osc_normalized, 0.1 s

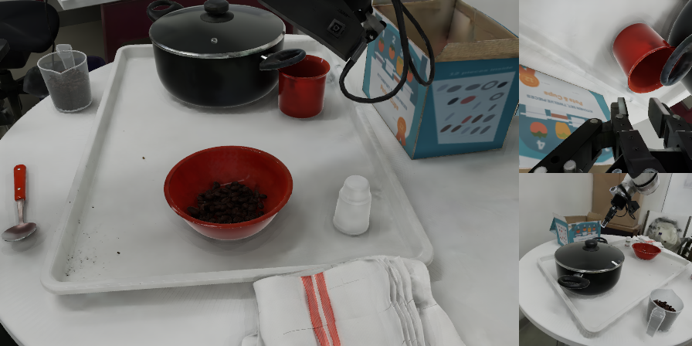R 779 -13 159, 9 55 -83, -72 61 33, 28. Camera 621 -675 442, 6 78 -62, 100 -7 0

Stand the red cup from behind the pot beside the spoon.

[0.001, 0.000, 0.004, 0.003, 0.000, -0.003, 0.36]
